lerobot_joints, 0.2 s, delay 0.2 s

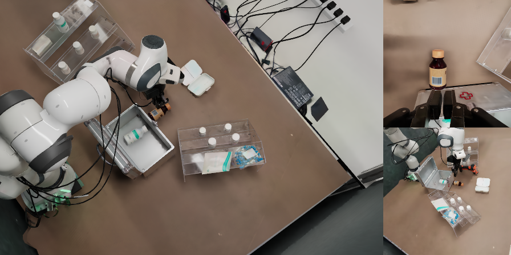R joints -63 18 68 -127 -27 122 20, 493 0 145, -15 -12 -98, 5 -99 11, 2. Camera 299 -515 1493, 18 25 -95, 82 -58 0
{"j1.pos": -63.2, "j2.pos": 17.7, "j3.pos": 68.0, "j4.pos": -126.9, "j5.pos": -27.4, "j6.pos": 121.6, "j7.pos": 20.2, "grip.pos": 3}

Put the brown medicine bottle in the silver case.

{"j1.pos": -58.0, "j2.pos": 24.8, "j3.pos": 62.1, "j4.pos": -125.3, "j5.pos": -30.9, "j6.pos": 123.9, "j7.pos": 23.5, "grip.pos": 90}
